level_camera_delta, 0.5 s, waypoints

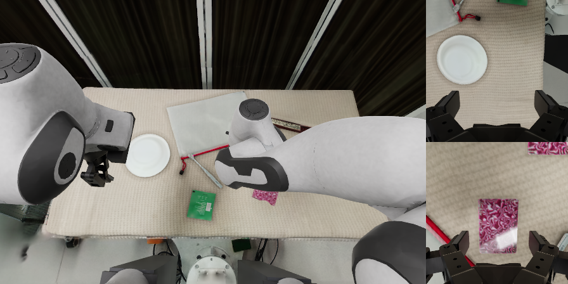R 108 784 272, 0 100 -3, -37 -3 -93, 70. L -218 523 176, -2 100 1, -6 1 -100, 85. Camera 835, 3 92 39, 100 -3 0

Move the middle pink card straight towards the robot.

R499535500500500500499
